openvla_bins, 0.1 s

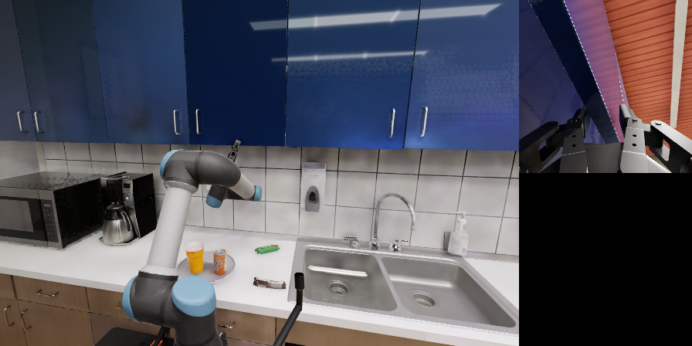R -98 -127 1131, 39 -91 -16, 6 20 -98, 35. Camera 681, 0 -98 -20

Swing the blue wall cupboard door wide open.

128 128 127 127 127 128 105
